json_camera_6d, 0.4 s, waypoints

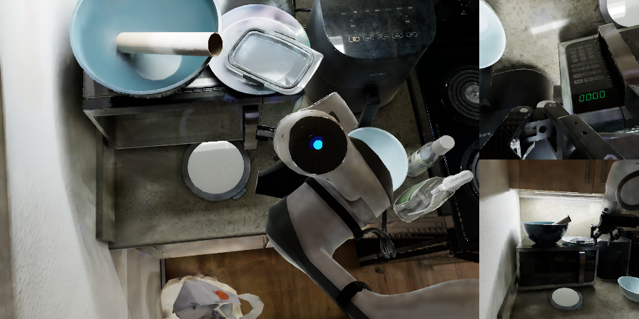R 101 -45 854, 3 -8 100, -99 -16 1, 62. Camera 1126, 0 -29 -96
{"arm": {"position": [0.101, -0.045, 0.854], "rotation": [-0.154, 0.984, 0.088, -0.988, -0.156, 0.012], "gripper": 0.062}}

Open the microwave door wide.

{"arm": {"position": [0.043, -0.068, 0.868], "rotation": [0.039, 0.986, 0.159, -0.999, 0.043, -0.022], "gripper": 0.062}}
